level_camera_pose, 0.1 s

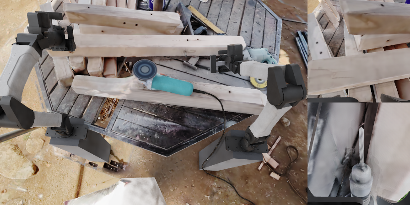R 458 849 651, 13 69 71, -12 -70 70, 66. L -394 687 584, 4 67 74, 100 1 -6, 74. Camera 901, 1 91 41, 100 -1 0
R614712413513569571488430570066 L402672396504567574600501494074

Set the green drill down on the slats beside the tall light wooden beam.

R614713414512570571488430571052
